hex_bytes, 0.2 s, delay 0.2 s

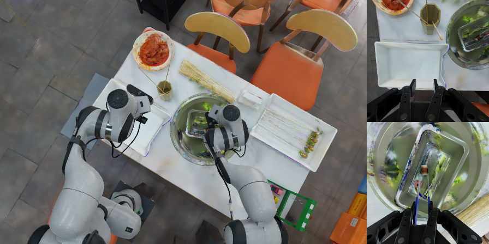R 205 1392 184, 5 100 1, -27 0 96, 35. L -220 1197 191, -1 100 -1, 86 0 -52, 45. Camera 1475, 0 99 14, 100 0 0

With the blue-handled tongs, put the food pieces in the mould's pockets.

7F9803731800800800A4D8008008008008008007E3
